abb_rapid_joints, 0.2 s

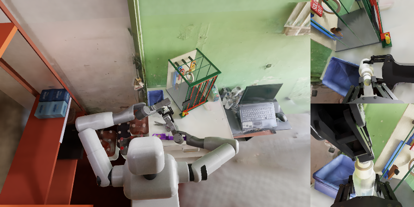R joints 60 60 -99 -123 43 2 -58, 488 -117 153, 96 28 1, 25 -87 43, 40. L joints -111 25 97 -106 -105 45 21, 458 -94 223, 52 -53 -67, -85 -41 -33, 16. Camera -133 -25 1241, 52 -1 -85, -5 -100 -1
T_ROB_R: MoveAbsJ [60.3,59.5,-99.3,-122.9,43.2,1.6,-57.9], vmax, fine, tool0;
T_ROB_R: g_MoveTo 40.4;
T_ROB_L: MoveAbsJ [-110.7,25.2,97.3,-105.5,-105.3,45.2,20.7], vmax, fine, tool0;
T_ROB_L: g_MoveTo 16.1;

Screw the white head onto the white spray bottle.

T_ROB_R: MoveAbsJ [60.9,60.8,-99.3,-123.1,43.2,1.6,-55.3], vmax, fine, tool0;
T_ROB_R: g_MoveTo 0.0;
T_ROB_L: MoveAbsJ [-111.1,25.2,97.9,-104.8,-100.4,46.0,15.2], vmax, fine, tool0;
T_ROB_L: g_MoveTo 0.0;
